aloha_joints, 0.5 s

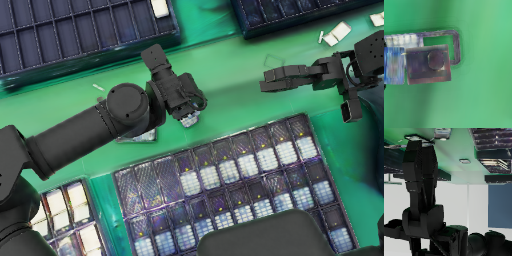R joints -35 -56 38 -66 86 -76 -59, 412 -198 167, 14 99 1, -1 0 100, 57. L joints 97 149 85 -103 167 5 73, 422 -14 80, 0 -15 -99, 19 -97 15, 37. Camera 152 59 1030, 22 -6 -97, -27 -96 0
[1.699, 2.592, 1.490, -1.793, 2.909, 0.080, 1.276, 0.35, -0.616, -0.977, 0.662, -1.160, 1.503, -1.327, -1.026, 0.53]

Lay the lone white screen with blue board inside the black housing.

[1.724, 2.706, 1.399, -1.686, 2.856, 0.011, 1.338, 0.25, -0.646, -0.995, 0.732, -1.158, 1.461, -1.294, -1.034, 0.54]
